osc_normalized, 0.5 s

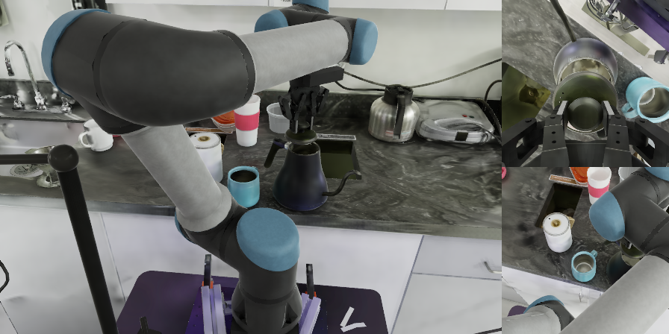R 339 -59 214, 0 0 -100, -57 82 0, 35. Camera -526 -22 635, 84 9 -54, 10 -99 0

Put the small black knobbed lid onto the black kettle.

[-0.043, -0.030, -0.058, 0.000, 0.000, 0.000, 1.00]
